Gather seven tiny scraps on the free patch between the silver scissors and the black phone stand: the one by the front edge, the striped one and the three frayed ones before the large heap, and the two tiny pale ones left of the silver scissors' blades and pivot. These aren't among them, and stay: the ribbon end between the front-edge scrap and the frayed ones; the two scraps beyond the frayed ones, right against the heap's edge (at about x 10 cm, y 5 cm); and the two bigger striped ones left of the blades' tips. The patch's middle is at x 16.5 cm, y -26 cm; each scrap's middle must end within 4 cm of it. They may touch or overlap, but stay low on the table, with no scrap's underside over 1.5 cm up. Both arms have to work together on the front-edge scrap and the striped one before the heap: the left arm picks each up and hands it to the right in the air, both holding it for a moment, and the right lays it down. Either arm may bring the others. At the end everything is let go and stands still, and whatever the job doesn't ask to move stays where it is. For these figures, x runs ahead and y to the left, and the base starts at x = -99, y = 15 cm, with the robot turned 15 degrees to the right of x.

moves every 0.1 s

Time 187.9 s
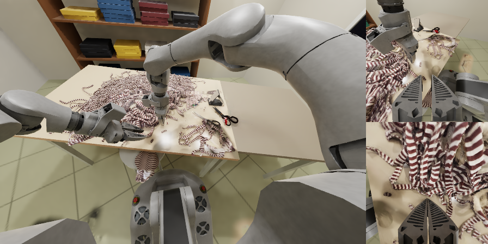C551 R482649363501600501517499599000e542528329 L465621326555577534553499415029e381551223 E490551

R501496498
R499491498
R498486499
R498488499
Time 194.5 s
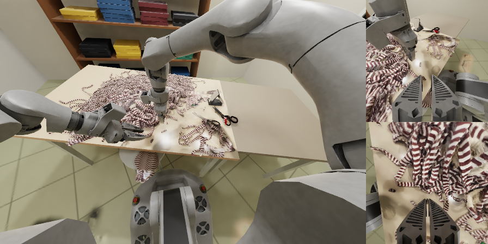C551 R482643363502600501512499599007e541523329 L465621326555577534553499415029e381551223 E490551

R498499498
R498499498
R498499498
R498499498
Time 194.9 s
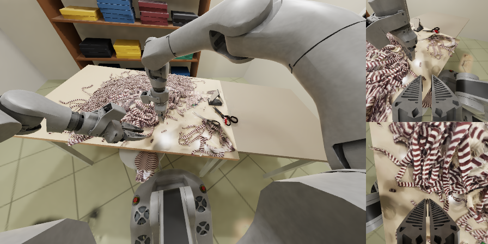C551 R481643363501600500512499599007e541523329 L465621326555577534553499415029e381551223 E490551

R498500499
hold
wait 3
R507501508499502501500e506500502
R528501532500509503500e522498506
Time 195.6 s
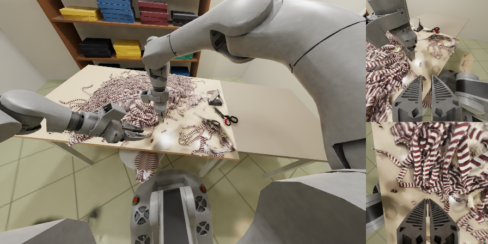C551 R483643365500600499515501599007e544523329 L465621326555577534553499416029e381551223 E490551

R560500564502517505500e542495509
R586496583503523507500e558493509
R606493587504526509500e567494504
R616491579505527509500e569495498
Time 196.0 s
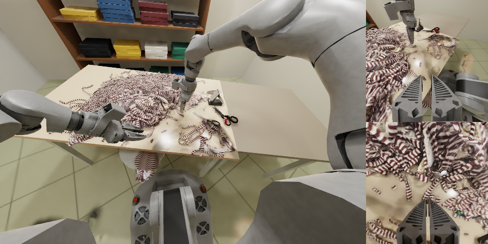C551 R519642395491599504545500589007e565521331 L465621326555577534553499415029e381551223 E490551

R615490564505524508500e563496492
R598490545505519507500e551497490
R564493526504512505500e534498492
R527497510502505502500e515499496
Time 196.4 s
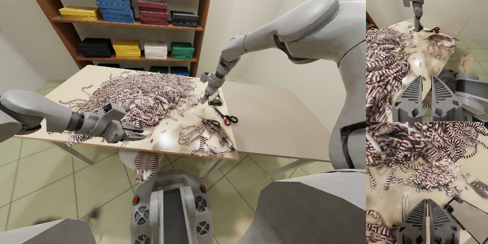C551 R551639410485598512564500577007e583520328 L465621326555577534553499415029e381551224 E490551

R507499503
R502500501
R502500501
R502500501
R502500501
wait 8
R500506500
R500510500
